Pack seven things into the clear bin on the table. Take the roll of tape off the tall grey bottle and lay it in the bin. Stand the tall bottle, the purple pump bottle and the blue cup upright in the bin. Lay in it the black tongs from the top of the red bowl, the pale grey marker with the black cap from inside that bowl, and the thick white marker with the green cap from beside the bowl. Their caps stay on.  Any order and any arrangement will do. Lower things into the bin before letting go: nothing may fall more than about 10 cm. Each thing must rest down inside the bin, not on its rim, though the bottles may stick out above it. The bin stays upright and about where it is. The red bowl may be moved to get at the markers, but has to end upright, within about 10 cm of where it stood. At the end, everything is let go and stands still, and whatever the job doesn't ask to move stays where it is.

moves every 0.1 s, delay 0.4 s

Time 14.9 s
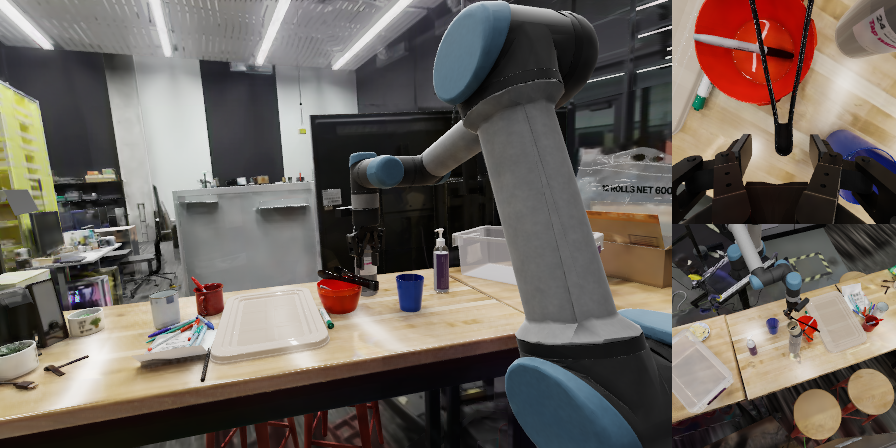C508 R520564474500600500575500566051

R502509500499501500460
R502505500499501500460
R502501500500500500460
R502500501500500500465
R502496501500500500479
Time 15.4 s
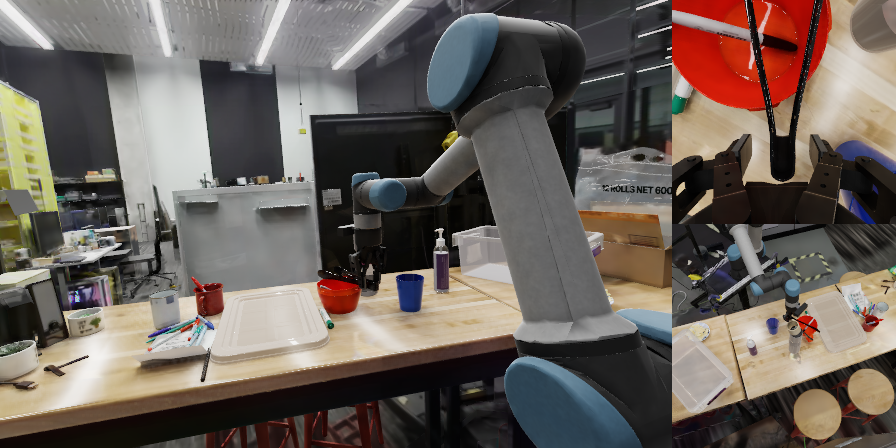C508 R520576474500600501574500567051

R502493501500501500479
R502484501500500500479
R501476501
R501471501
R501472501
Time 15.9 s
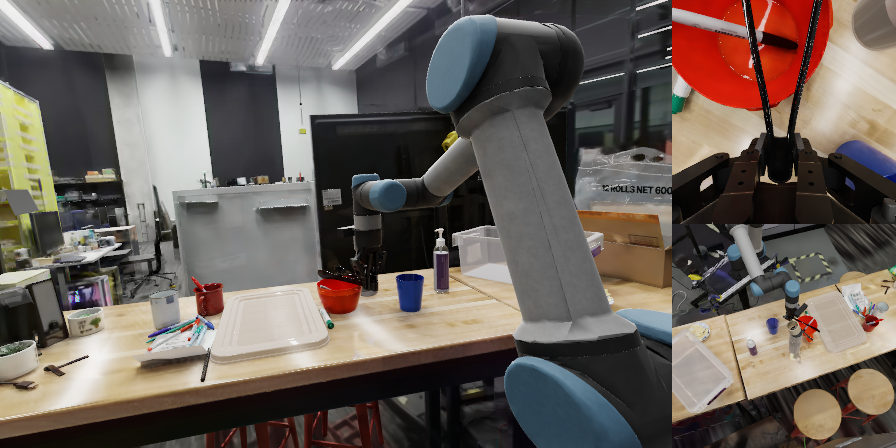C508 R521577473500600500574500567021

R501478501
R501484501
R501491501
R501494502
R500496502
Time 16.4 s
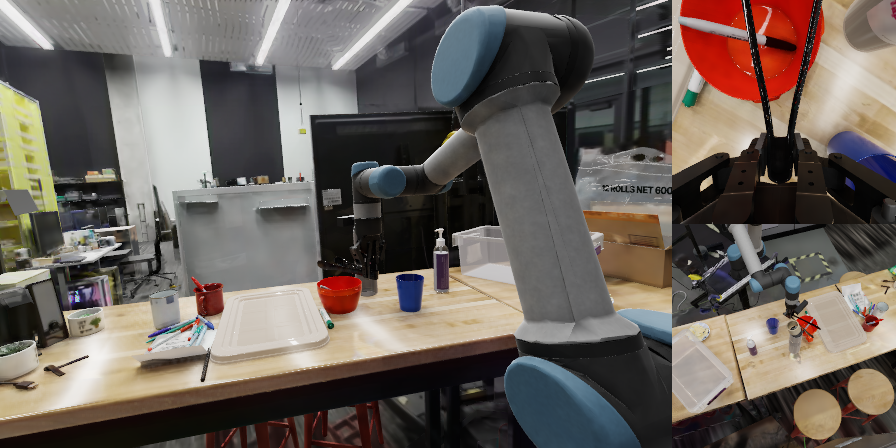C508 R521568473501600499574500567021

R500496502
R501496501
R501497501
R500498501
hold
hold
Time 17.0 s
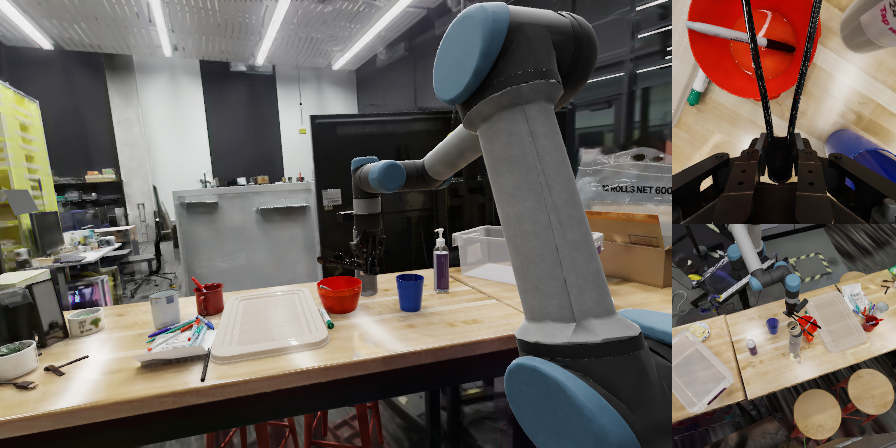C508 R521565473500600499574500567021

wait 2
R505498497501499500490
R510496495501497500490
R525492490501493500490
R537488487501490501490
R554483483502487501490
R562480483502486501490
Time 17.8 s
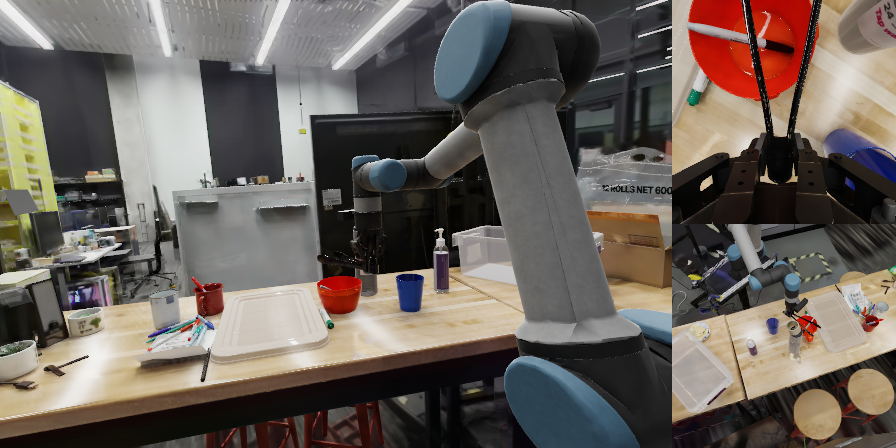C508 R522564473500600500574500567021

R569479488502488501490
R570479493502490501490
R571479502502494501490
R571479506502496500490
R569480516501501501490
